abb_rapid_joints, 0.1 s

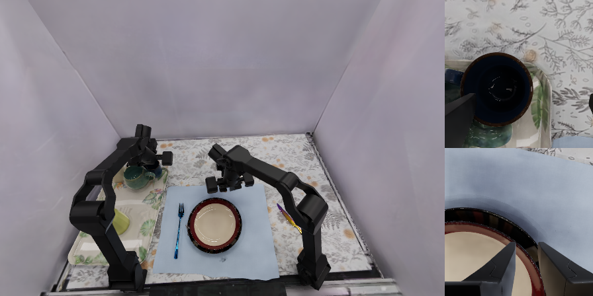R joints 41 113 95 -66 -2 30, 293 -35 106, 5 10 -99, 20 -98 -9, 17. L joints -1 109 87 -46 0 0, 443 295 112, 37 -1 -93, -2 -100 0, 86. Camera -71 -13 797, 66 -1 -75, -3 -100 -2
T_ROB_R: MoveAbsJ [41.3,113.3,95.1,-66.1,-2.4,30.3], vmax, fine, tool0;
T_ROB_R: g_MoveTo 16.9;
T_ROB_L: MoveAbsJ [-1.2,109.0,86.8,-46.1,-0.2,-0.2], vmax, fine, tool0;
T_ROB_L: g_MoveTo 85.7;

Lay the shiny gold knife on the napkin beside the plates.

T_ROB_R: MoveAbsJ [31.5,104.1,82.8,-64.1,-1.6,16.4], vmax, fine, tool0;
T_ROB_R: g_MoveTo 17.8;
T_ROB_L: g_MoveTo 86.0;
